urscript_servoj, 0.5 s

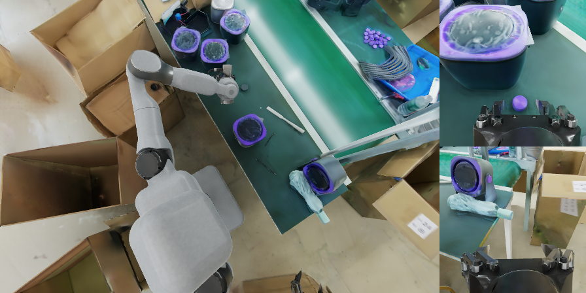R joints -133 52 110 123 49 -34 -53, 291 -445 161, 74 31 -60, 38 -92 -1, 88. L joints 134 20 -78 -102 -142 -18 -69, 489 547 20, 34 58 -74, 87 -50 1, 54. Camera 134 -4 1133, 11 19 -97, 87 -50 0
servoj([-2.3154, 0.9150, 1.9136, 2.1400, 0.8620, -0.5972, -0.9209]) # right
rq_move(0) # right
servoj([2.3339, 0.3488, -1.3604, -1.7854, -2.4833, -0.3110, -1.1965]) # left
rq_move(98) # left

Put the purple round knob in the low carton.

servoj([2.3569, 0.3606, -1.3558, -1.7736, -2.4864, -0.3274, -1.1767]) # left
